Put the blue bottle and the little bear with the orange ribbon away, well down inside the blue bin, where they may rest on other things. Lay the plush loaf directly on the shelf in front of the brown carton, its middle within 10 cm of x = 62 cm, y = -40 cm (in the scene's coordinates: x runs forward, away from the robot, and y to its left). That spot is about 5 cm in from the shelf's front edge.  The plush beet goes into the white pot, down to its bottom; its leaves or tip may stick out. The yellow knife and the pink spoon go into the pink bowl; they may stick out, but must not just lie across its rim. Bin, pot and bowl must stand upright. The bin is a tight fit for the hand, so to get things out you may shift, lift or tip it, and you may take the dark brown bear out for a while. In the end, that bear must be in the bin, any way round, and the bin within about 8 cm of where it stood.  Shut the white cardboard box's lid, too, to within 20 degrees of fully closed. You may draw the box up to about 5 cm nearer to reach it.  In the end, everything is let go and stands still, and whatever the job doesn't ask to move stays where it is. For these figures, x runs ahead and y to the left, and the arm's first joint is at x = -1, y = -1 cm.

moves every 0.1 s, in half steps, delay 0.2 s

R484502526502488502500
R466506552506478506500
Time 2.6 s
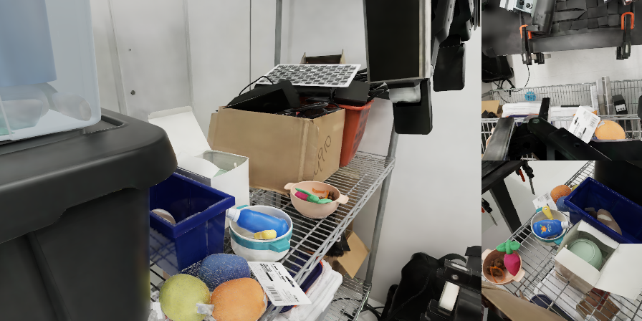C521 R538513308528596504432522431088e616402252

R439510596510460510500
R419514627514448510500
R407516647514442512500
R399518657514438512500
R397520659514436512500
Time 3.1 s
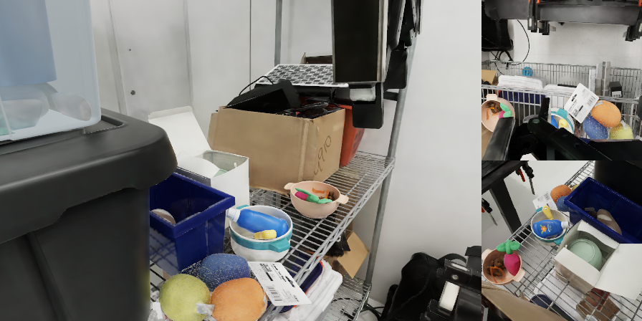C521 R530514320520597514445524420088e612402256

R395520659514434510500
R393518659516434510500
R391518659516434512500
R391516659516434512500
R391518661518434512500
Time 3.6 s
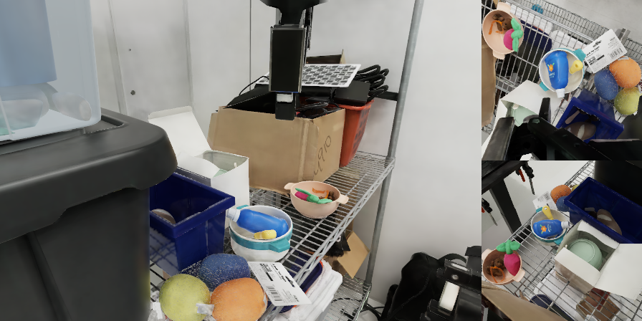C521 R512517347503596528478528407088e602406269

R391518661518434512500
R389518661518434514500
R387518661518434514500
R385518659516434516500
R383516655516436516500
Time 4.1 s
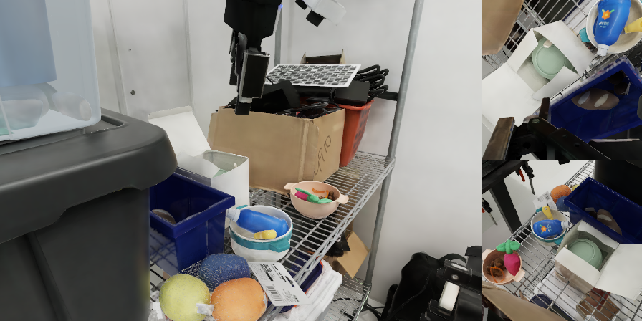C521 R495520374482592535515538409088e593414286

R383516653514438518500
R397512631512448516500
R409508613510458516500
R434504576506474514500
R454498546502484510500
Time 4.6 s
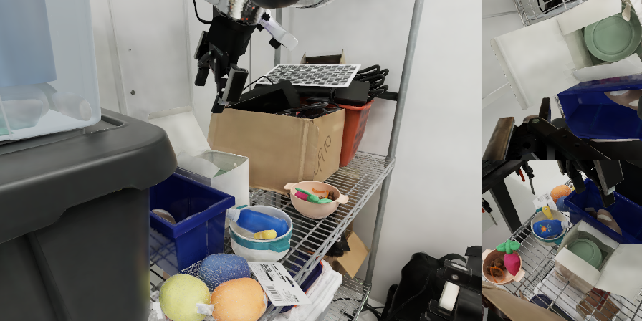C521 R480524399463587533545548424088e588430306

R468494522500492506500
R478490510500496504500
R484490506
R488492504
R492496504
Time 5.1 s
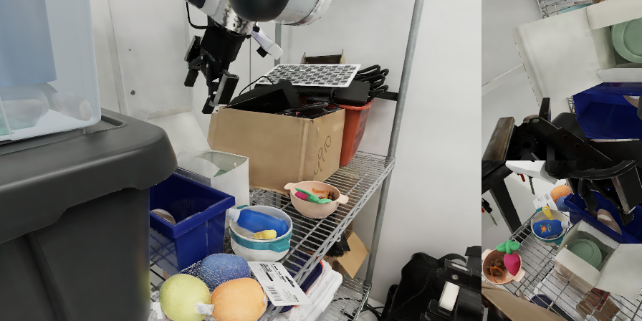C521 R474525406456584532548551429088e587439313

R496500502
hold
hold
hold
hold
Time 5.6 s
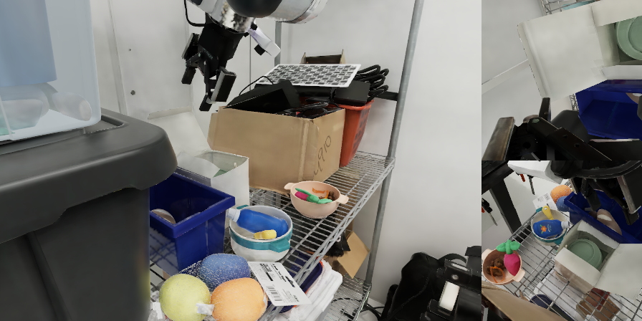C521 R472524407455584531548552429088e586440313

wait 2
R474512506500504506500
R446524512500510512500
R410542521500516522500
R384554529502522528500
R368562537504526532500
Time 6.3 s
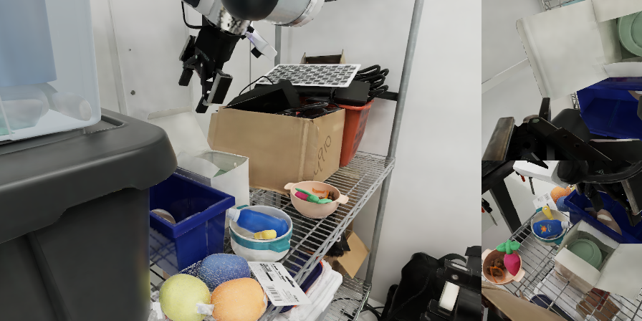C521 R469525406454584530546552428088e584443314

R362564543504528534500
R386562543504524528500
R410560543506520524500
R442554542508514518500
R464550540508510512500
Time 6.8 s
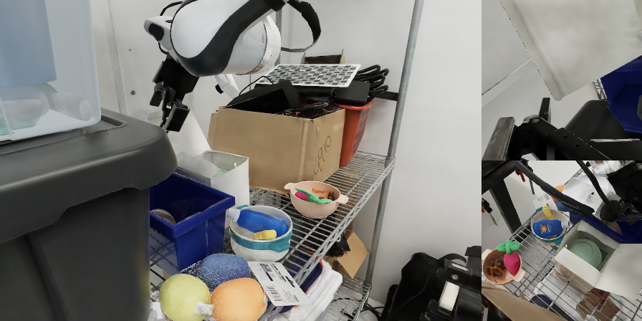C521 R449538409447577535530555422088e571464315

R480528532508508510500
R486510526506506506500
R496500514502504500500
R504500502498504492500
R508502496494502488500
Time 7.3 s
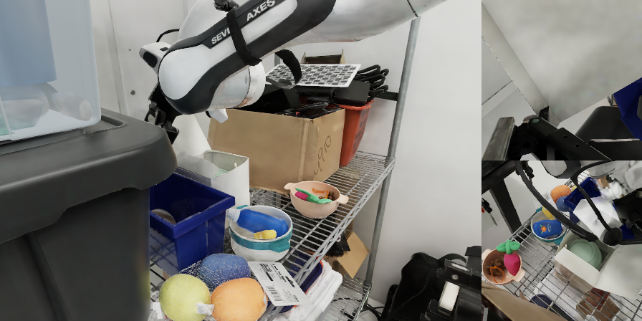C521 R444546412444574538524558422088e566481313

R512502492492502486500
R510504494494502490500
R508504498498502492500
R508504500
R506506500
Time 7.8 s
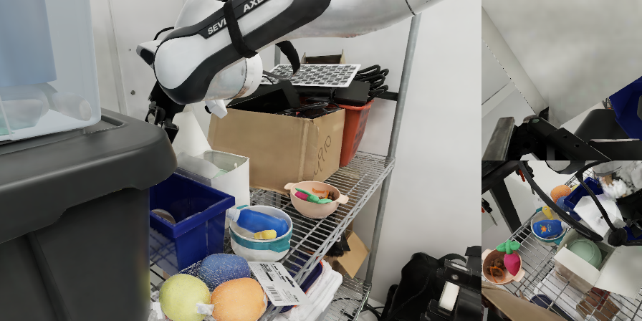C521 R445546412448578535527554420088e565482313

R516496494496502490500
R524486488490502484500
R532476482486502478500
R538466478484504476500
R540464476484504476500
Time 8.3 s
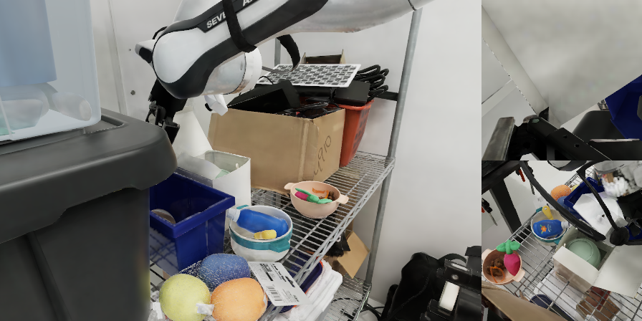C521 R446546411452581533529550419088e565480313

R542466474486504476500
R546470472488500476500
R550474470488498476500
R558480466490490474500
R568484464492482472500
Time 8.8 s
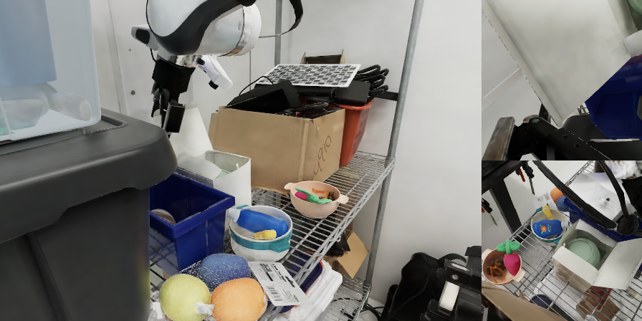C521 R452541406464590524536537415088e566473312

R578492465496476474500
R584498467500474478500
R594506467504470482500
R602510463506466484500
R608518465508462486500
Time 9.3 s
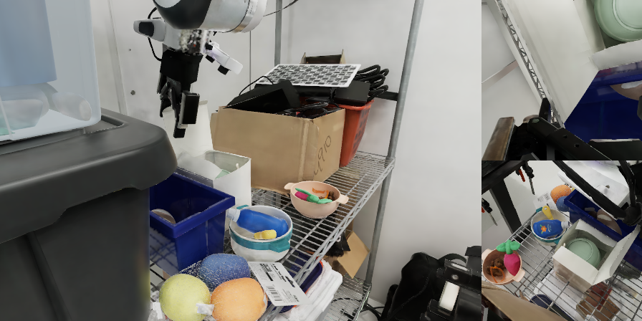C521 R461540402474595517551528418088e569464313

R614524463508460486500
R614534467508462488500
R612542469508466490500
R602552473506474490500
R594558475504480490500
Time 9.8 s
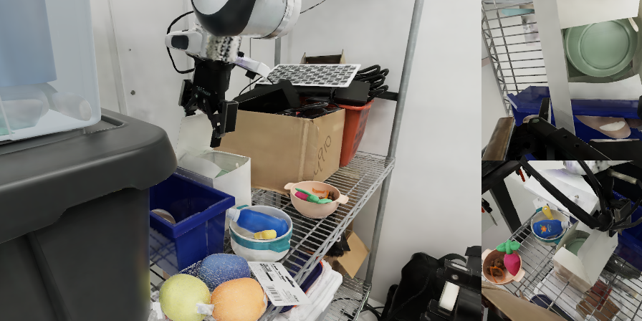C521 R478546399479597513569524432088e579451315

R572560476504486492500
R554558480504490494500
R536550484504494498500
R524544488506496500500
R514528496506496502500
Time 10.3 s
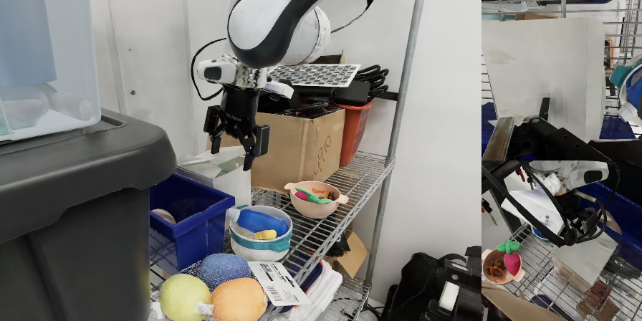C521 R493558395484598509577518438088e584447317

R508516500508498502500
R504504504508498502500
R502500504508498502500
R502498504508498502500
R502498504508498502500
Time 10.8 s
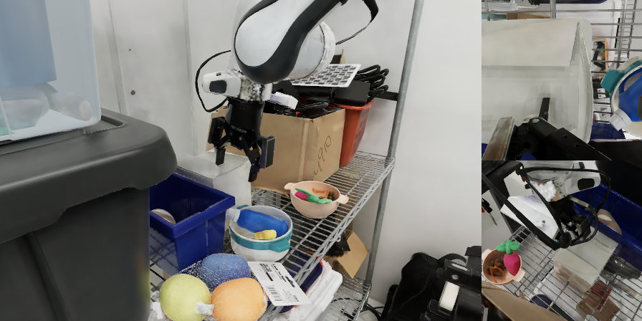C521 R495563394485598509577517439088e585448317

R504500502506500502500
R506498500
R508498498
R508496496
R506496496
